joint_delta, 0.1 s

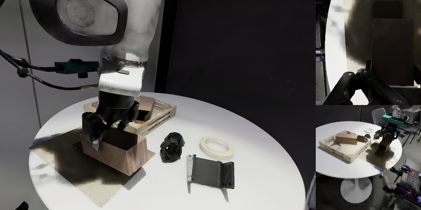R joints 15 -10 -36 -144 7 133 68, 419 -121 78, 2 21 -98, 100 -5 1, 64. Camera 181 -375 313, 82 45 -36, 51 -85 12

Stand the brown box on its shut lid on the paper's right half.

R460463546521354473620460
